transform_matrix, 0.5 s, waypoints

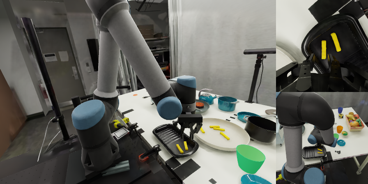R 399 -107 63, 0 0 -100, -76 65 0, 30. Camera 9 -432 478, 41 86 -30, 87 -47 -14
matrix: -0.650 -0.760 0.000 0.399 -0.760 0.650 -0.001 -0.107 0.001 -0.001 -1.000 0.063; gripper: 0.030

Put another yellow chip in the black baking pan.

matrix: -0.581 -0.814 -0.006 0.552 -0.814 0.581 -0.002 -0.084 0.005 0.004 -1.000 0.064
